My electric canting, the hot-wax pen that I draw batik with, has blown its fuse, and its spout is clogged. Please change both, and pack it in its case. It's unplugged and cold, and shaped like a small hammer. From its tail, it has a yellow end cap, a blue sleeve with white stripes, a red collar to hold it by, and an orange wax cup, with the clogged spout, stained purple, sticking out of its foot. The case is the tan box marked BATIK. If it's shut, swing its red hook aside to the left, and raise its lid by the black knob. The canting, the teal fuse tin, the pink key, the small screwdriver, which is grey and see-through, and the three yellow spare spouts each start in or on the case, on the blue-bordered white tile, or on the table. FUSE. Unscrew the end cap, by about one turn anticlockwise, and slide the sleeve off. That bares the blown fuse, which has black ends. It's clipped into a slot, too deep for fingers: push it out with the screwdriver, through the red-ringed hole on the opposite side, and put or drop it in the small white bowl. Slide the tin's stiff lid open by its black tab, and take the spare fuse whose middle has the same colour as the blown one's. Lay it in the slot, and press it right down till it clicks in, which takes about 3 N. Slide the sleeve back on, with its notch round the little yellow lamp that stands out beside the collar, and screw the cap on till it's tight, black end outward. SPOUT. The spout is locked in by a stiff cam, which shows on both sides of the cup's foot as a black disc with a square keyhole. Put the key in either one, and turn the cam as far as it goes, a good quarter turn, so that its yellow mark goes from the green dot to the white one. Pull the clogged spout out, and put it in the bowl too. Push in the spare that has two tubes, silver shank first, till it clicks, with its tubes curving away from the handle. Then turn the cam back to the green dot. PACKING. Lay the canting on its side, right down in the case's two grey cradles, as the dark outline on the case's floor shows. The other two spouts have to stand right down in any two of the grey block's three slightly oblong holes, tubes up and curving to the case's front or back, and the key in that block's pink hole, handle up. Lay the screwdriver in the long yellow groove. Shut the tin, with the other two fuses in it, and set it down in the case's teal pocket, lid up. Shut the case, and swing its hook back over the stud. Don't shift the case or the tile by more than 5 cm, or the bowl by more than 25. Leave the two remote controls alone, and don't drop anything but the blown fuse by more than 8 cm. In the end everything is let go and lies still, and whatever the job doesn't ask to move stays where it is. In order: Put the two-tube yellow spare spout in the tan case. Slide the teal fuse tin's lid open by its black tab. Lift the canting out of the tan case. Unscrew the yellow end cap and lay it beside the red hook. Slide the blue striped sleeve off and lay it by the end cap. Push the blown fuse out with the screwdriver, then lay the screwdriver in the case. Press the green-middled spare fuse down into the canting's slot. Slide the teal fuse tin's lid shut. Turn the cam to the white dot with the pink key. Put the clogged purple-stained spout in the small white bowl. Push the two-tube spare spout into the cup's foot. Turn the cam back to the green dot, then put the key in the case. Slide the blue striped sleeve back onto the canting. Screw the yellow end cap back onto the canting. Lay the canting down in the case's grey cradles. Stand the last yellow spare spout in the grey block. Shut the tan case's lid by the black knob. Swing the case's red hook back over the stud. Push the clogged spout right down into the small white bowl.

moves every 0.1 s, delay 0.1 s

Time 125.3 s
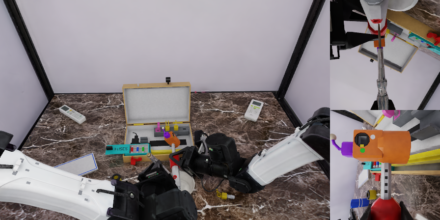C541 R505649364423539551550586510030 L495627342507523597413549495013

hold
hold
L499498500
L499498500
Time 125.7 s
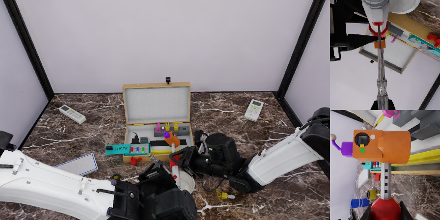C541 R505649364423539551550586510030 L495627342508524597413549495013

L499497500
L499497500
L500497500
L500498500
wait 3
L501500500
L502501500
L502502500
L503503500
L504504501
L505506501
L505506501
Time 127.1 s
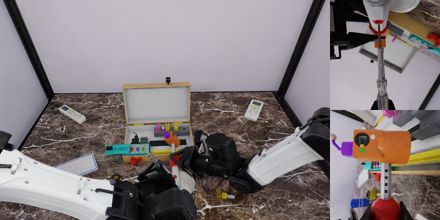C541 R505649364423539551550586510030 L495627342508524597413550495013

L504506501
L504506501
L504506501
L504507501
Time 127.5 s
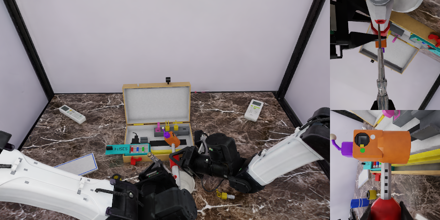C541 R505649364423539551550586510030 L496627342509524597414550495013

L504507501
L503506500
L503505500
L502501500
L502499500
